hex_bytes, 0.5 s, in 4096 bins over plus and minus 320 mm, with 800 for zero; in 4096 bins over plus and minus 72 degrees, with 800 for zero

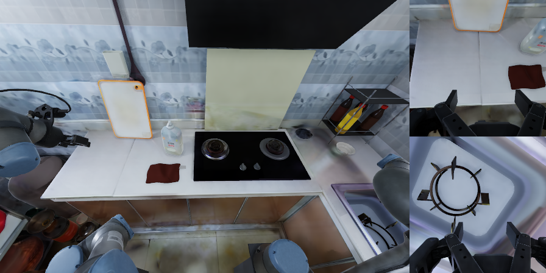R 967 798 299, 0 100 0, -54 0 84, 71. L -514 495 428, 2 88 48, 100 -3 0, 88. Camera 1054, 2 71 70, 100 -2 0

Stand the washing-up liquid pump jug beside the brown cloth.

7FD8007FE8008008003008C0A9296185298B7C8000
